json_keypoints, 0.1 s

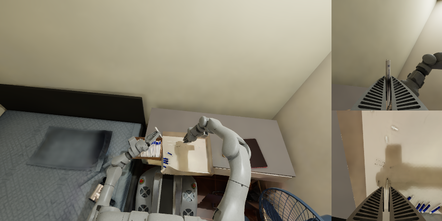R 612 -108 92, 8 34 -94, -99 -8 -11, 11. L 580 97 242, 66 -73 20, -71 -51 49, 9. Camera -45 3 1295, 62 4 -78, 9 -100 1
{"right": {"points": [602.6, -148.7, 204.8, 627.8, -106.9, 94.0, 596.8, -109.4, 90.5]}, "left": {"points": [501.2, 184.4, 217.2, 569.8, 90.0, 248.7, 590.2, 104.5, 234.8]}}

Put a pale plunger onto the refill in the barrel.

{"right": {"points": [614.0, -184.3, 161.5, 636.8, -165.5, 44.0, 604.2, -171.5, 41.4]}, "left": {"points": [501.1, 184.3, 217.1, 571.7, 91.4, 247.3, 588.1, 103.1, 236.1]}}
